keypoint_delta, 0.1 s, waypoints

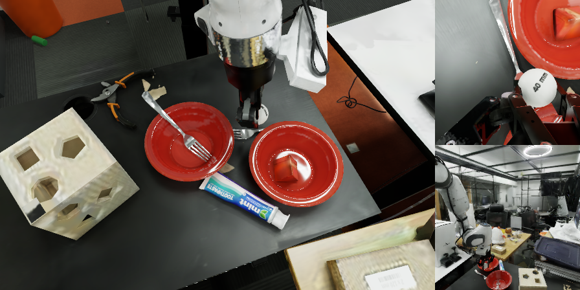R 65 444 288, 16 99 -3, -20 0 -98, 37. Camera 534, -1 89 45, 100 1 0

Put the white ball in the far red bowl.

R554494462484502499490502507
